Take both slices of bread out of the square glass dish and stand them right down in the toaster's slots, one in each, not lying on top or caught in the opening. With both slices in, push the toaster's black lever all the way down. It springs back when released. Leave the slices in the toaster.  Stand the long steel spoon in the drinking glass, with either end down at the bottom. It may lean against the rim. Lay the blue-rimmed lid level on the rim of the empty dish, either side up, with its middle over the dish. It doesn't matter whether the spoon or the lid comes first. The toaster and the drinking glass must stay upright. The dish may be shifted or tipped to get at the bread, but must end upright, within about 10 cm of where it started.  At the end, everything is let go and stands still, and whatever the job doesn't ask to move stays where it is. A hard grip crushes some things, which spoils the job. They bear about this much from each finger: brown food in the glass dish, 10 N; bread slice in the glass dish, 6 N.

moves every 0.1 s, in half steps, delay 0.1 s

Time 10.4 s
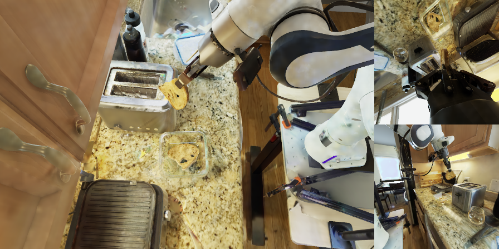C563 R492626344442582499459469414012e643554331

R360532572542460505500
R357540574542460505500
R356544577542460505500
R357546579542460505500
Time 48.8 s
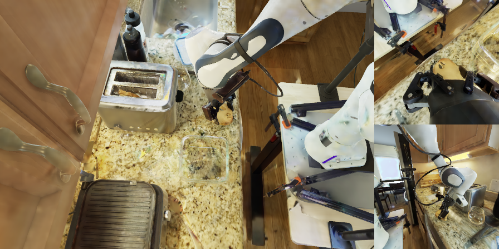C563 R537700359534588466429500430080e598561348

R500424478530526511500
R501434470539532514500
R500442468544534518500
R501444466548536520500
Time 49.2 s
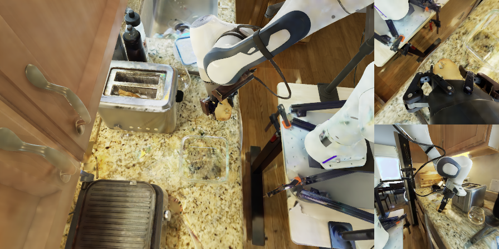C563 R534691357524594476419506442080e609557343

R501448466548538520500
R499450467546538521500
R491458462546538521500
R486464459546538521500
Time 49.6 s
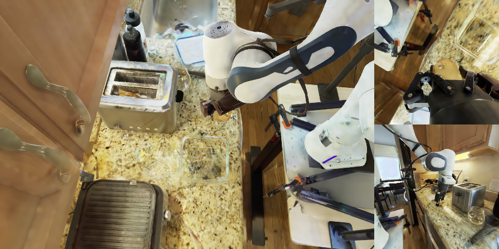C563 R531685352512599496409509460080e620554336

R479476451546538521500
R471484444545538523500
R465494439545538523500
R460500435545538523500
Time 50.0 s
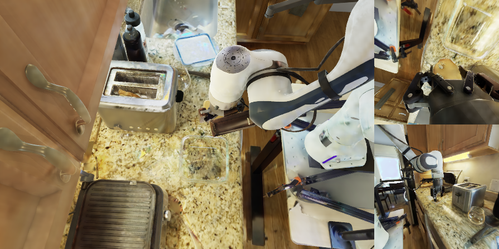C563 R527683344503598519402507480080e625553330

R456504436545538523500
R447510434542540522500
R439512433541540520500
R431514431540542519500
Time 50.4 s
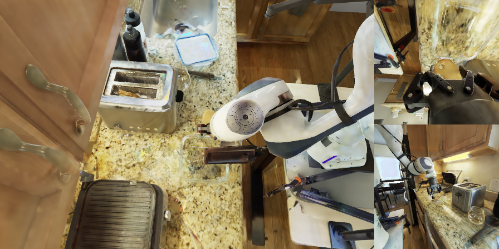C563 R523683334496590543400496499080e620554328

R440514449525530512500
R455514466511518505500
R468512485503510501500
R478502500503506501500
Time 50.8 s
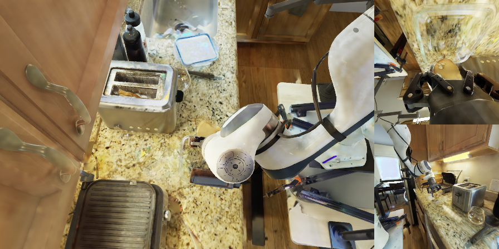C563 R518685328497586552401491510080e610556330

R484496501
R487494502
R487496499
R493500497
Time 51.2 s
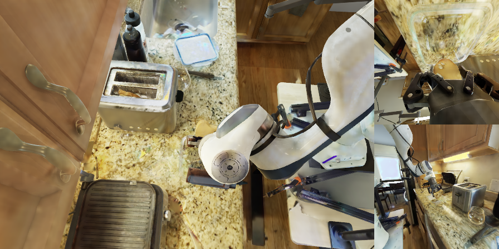C563 R517684329497585553401490511080e608557330

R497504495
R499504496
R502504496
R501500497
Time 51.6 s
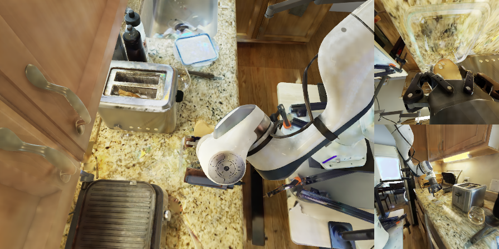C563 R516685328498585553401490512080e607557331

hold
hold
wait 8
R500516500
R501532497
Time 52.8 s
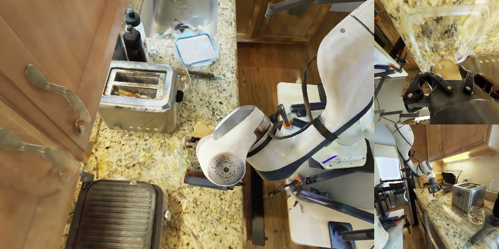C563 R516685328498585553401490512080e606557331

R501550494
R502566492
R502572492
R500570490
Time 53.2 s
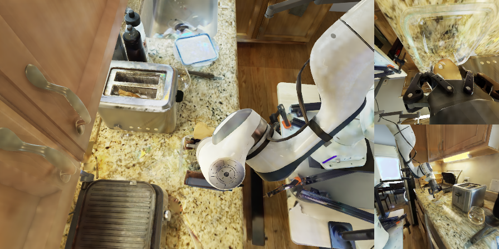C563 R516690328497583555401489511080e602558332

R499560491
R496552491
R494544492
R493540493
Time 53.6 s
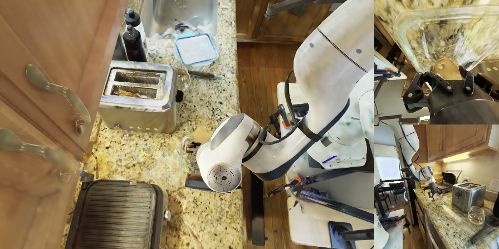C563 R517697329498584555401490512080e597561334

R494532492
R495524489
R495516489
R495514489
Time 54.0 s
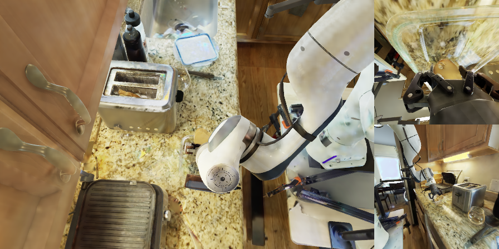C563 R516700329498584555401490512080e595562334

R496512491
R496512491
R497512492
R498510494
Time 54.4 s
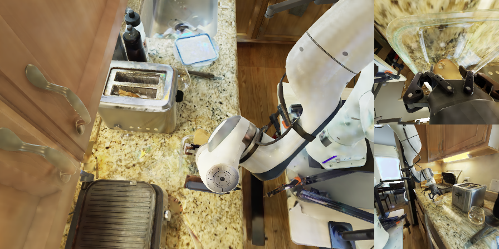C563 R516700328498584554401490512080e594562335

R498506497
hold
hold
hold
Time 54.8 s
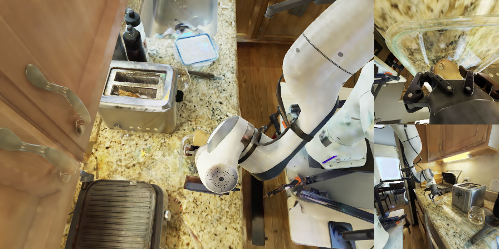C563 R516701328498585553401490512080e593562335

R501498502500498500507
R501498502500498500507
R501498502500498500507
hold
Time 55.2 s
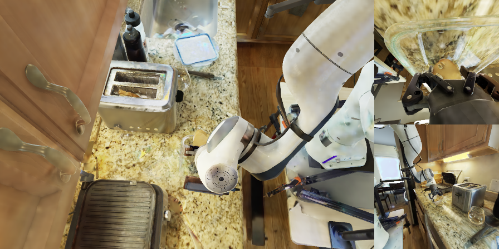C563 R515701328497585553401490512087e593562335

R504498502
R504498502
R504498502
R504498502
R504498502
R504498502
R504498502
R504498502
R504498502
R504498502
R504498502
R504498502
R502498503
R501496502
R501496502
R501496502
hold
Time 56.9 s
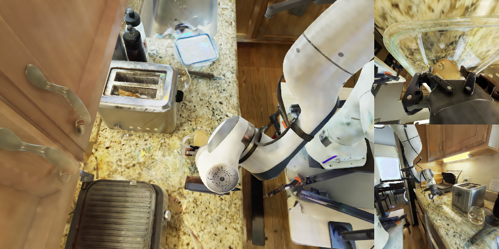C563 R516701328497585553401490511087e593562335

hold
hold
R498490482493500500500
R495484465483500500500
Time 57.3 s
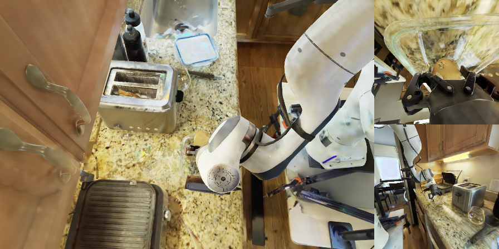C563 R516701328497585553401490510087e595562334

R496476449476502500500
R500468444473502499500
R503450452471502500500
R504436461470502502500
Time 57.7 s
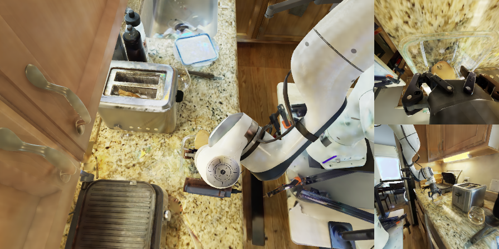C563 R514698320496591541401491511087e599560333

R506416477467502501500
R506400491466500504500
R507404503469488504500
R507412510472478505500
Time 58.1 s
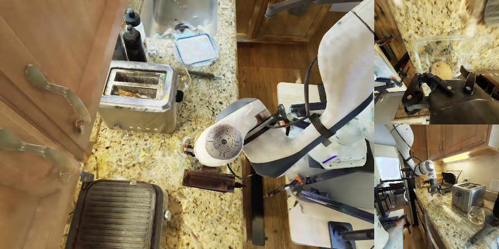C563 R514685317496597523401493511087e612556330

R507436517476462507490
R506456523477450506490
R506474523478438508482
R505484518478432508491
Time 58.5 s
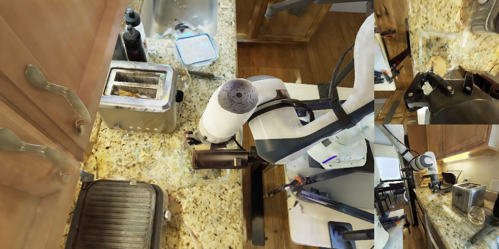C563 R514676322488599510401489487077e624553327

R503488515478430508485
R504488512478428508492
R502488513478428508486
R501488512478426508493
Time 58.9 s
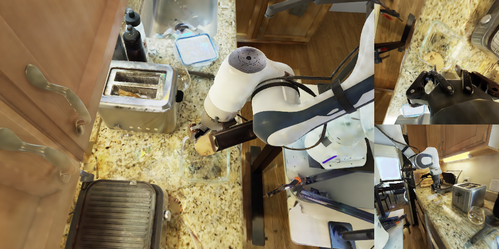C563 R514674327482598494414481453062e629553330

R499492513478426508489
R499496513477426506495
R499502513476426504492
R493504515476424504500
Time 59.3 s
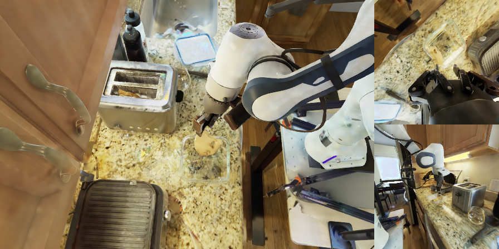C563 R515673333481596479439472426051e629553333

R485508517476424504495
R476514519475424503500
R471522522474424501500
R465528524474424501500
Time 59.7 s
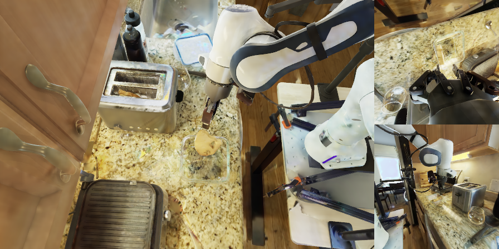C563 R517672338488593464474462411046e626553337

R464526515480446499500
R465524505485470496500
R470518492489488495500
R477512484491494494500
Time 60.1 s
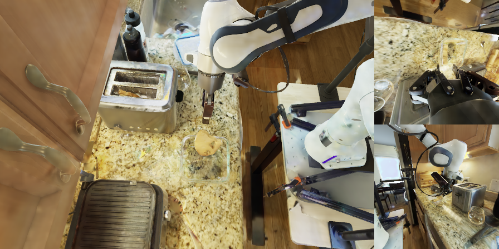C563 R515674342495591458495458410046e618554340

R480506482491496494500
R481506484491498494500
R481508486494500495500
R483510492
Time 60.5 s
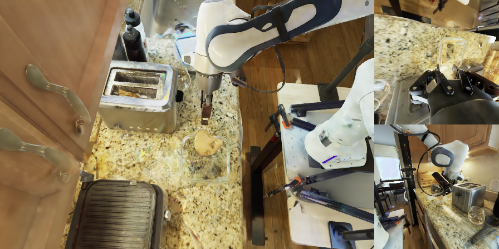C563 R514674340496589455495455411046e615554340

R491510497
R496506498
hold
R503496501
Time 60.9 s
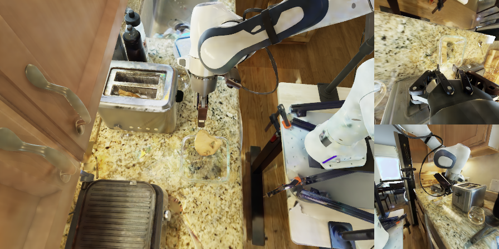C563 R512676340498589454495454411046e612555341

R506492501
R506494501
R506494501
R506494501
R506494501
R506494501
R507494500
R506496498
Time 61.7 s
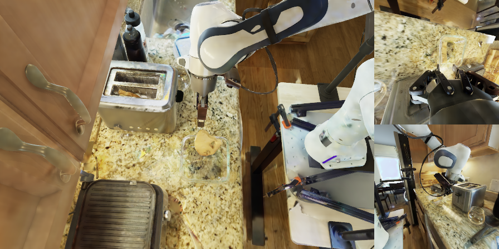C563 R512675340498589454495454411046e612555341

R506498498
R506502498
R506504498
R504504499
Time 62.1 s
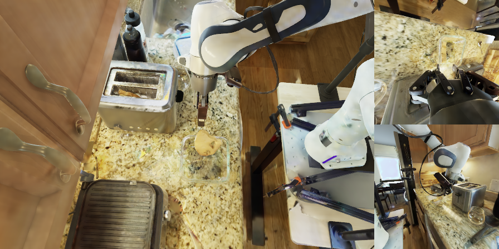C563 R513675340498589454495454411046e613555340

hold
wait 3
R503520491500498500500
R507540478
R508554473498496501500
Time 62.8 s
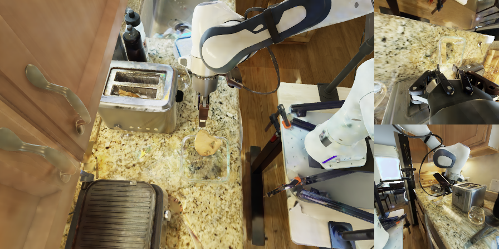C563 R514676339498589454494454411046e613555340

R504562471
R497560475
R491558480499494503500
R488554482499494503500
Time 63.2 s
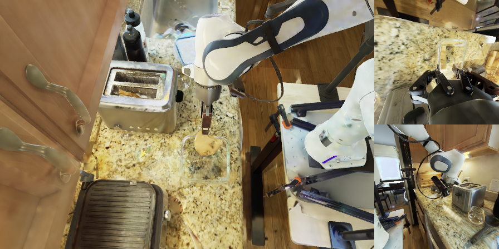C563 R516682335498589454494454412046e611555340

R486552483498494501500
R485542489
R485532493
R483524497
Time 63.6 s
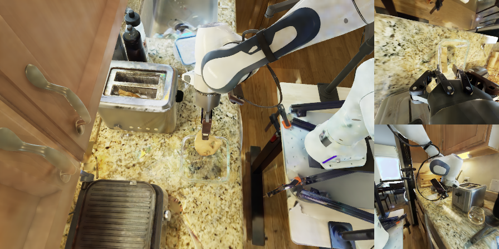C563 R516686333499589454494454412046e609556340

R484518499499496503500
R483518500501496504500
R484518499499496503500
R486516497
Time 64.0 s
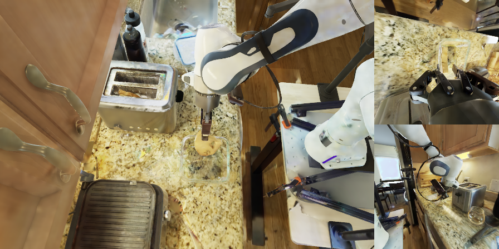C563 R516687333498589454495454412046e608556340

R490514500
R489508502
R491502504
R493496505
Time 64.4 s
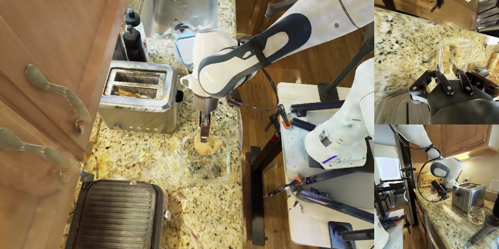C563 R515689332499589454496454412046e606557340

R497494502
R502494499
R505496497
R505496497
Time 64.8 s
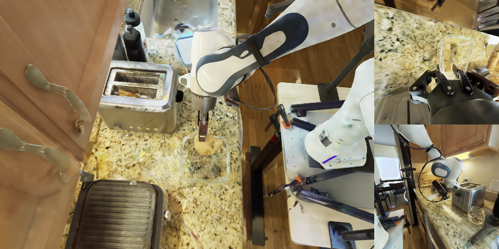C563 R514689333498589454496454411046e605557340

R506496498
R506496498
R506496498
R504496499
R503496501
R503496501
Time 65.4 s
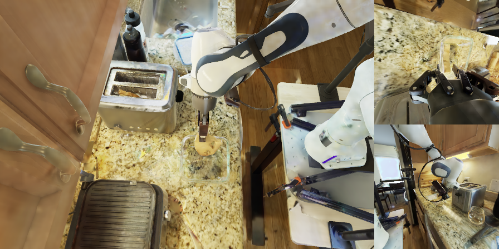C563 R514689333499588453496453412046e605557340

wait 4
R503498501501500502468
R503498501501500502468
R503498501500500500469
R504500499500500500483
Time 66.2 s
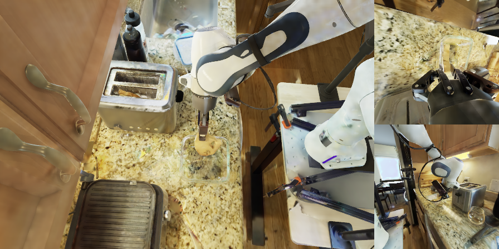C563 R514688333498588453496453412016e605557340

R504502499
R504502499
R504502499
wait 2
R501476509
R501452516502500503500
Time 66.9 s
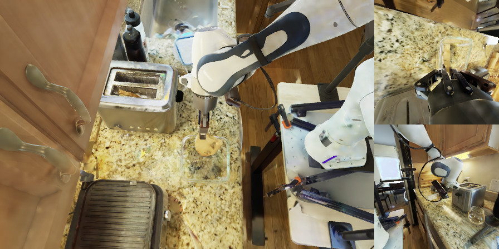C563 R514688333499588453496453412014e607557340

R499416513506502508500
R501386509511504512500
R497368507515506514500
R496362508519508516500
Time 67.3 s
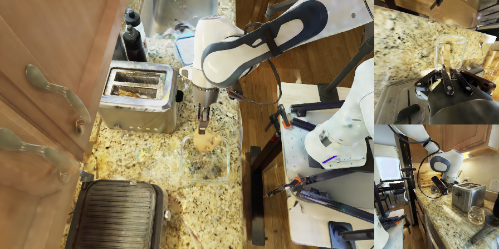C563 R512675334493589455498455411014e616555339

R479362519521508520500
R466366531525510522500
R450372544526510523500
R435372554527512525500
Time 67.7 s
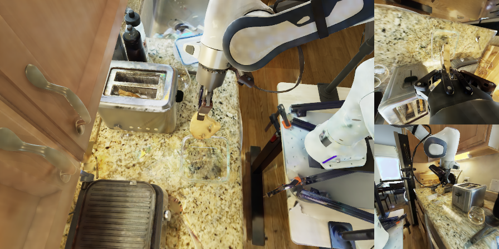C563 R509654337480591464499463407014e630553337

R422378563528512527500
R413382567528514527500
R403400574528514527500
R395416577528514527500
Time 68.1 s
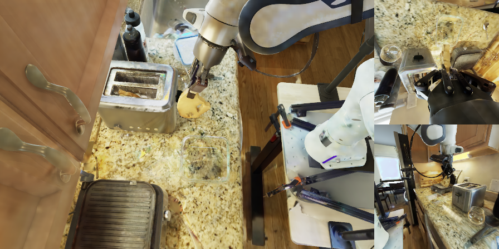C563 R500636345465590476499474403014e636553336

R385444584526514528500
R376466588526514528500
R361498598528512527500
R350520603528512527500
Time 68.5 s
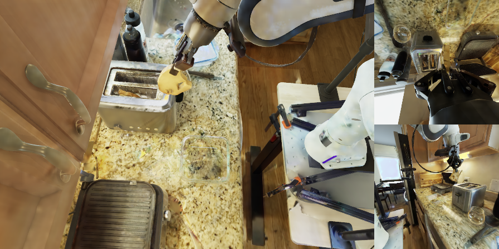C563 R487627357448585490495485401014e633553336

R340534606529510524500
R336540608529510524500
R370532580521506517500
R408522549516502509500
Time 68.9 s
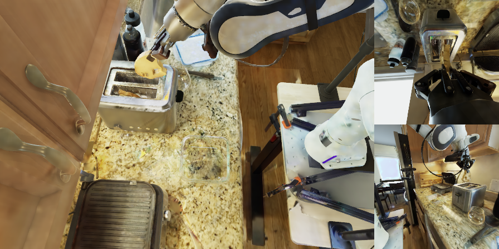C563 R470631371437578504489496401014e621553338

R441510524509498503500
R460498513507496503500
R468494507506496501500
R471498508506496501500
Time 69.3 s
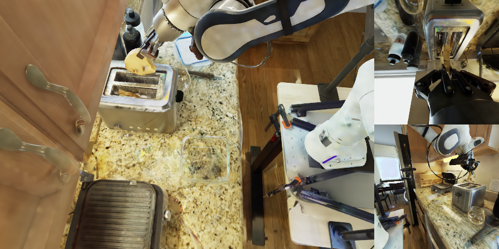C563 R466632373436577505489498401014e614555340

R476504507
R479510505
R483512504
R489508502
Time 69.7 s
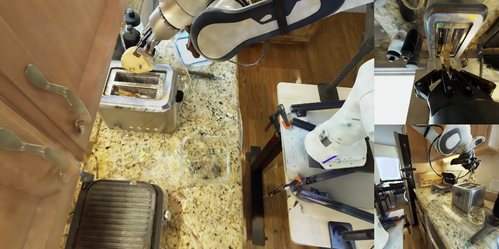C563 R463632374436577506490500400014e612555340

R497502502
R503496501
R506494498
R506494498
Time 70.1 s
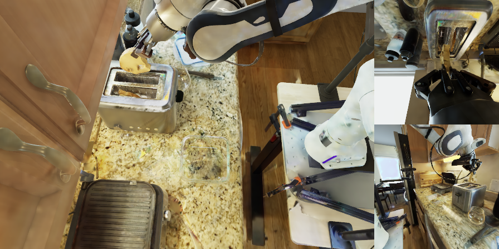C563 R462633374436577506490500400014e610556340

R508496497
R508496497
R508496497
R508496497
R508496497
R508498497
R508500497
R508502497
R508504497
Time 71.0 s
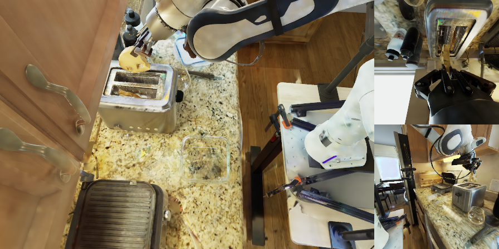C563 R462632374436576506490500400014e611556340

R506506498
R506504498
hold
hold
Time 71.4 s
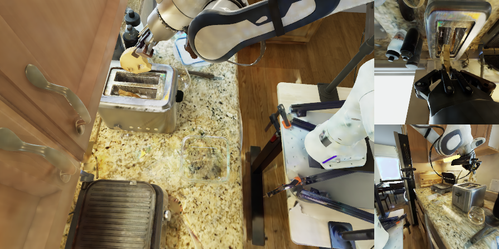C563 R463632374436577506490500400014e611555340

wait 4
R497512499
R496524501500502500500
R496538501
R494546502
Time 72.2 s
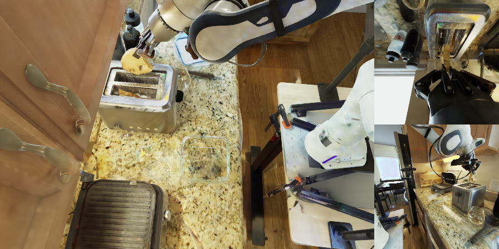C563 R464634374437577506490500400014e611555340

R489552502
R485556503
R482566502
R480572502
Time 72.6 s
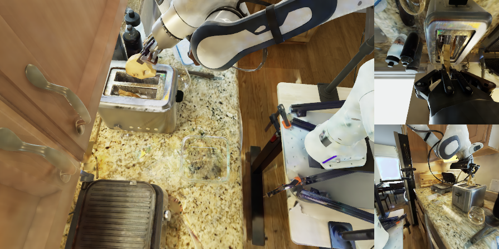C563 R465640374437577507490500401014e610556340

R478578503
R479580505
R479572505
R480562506
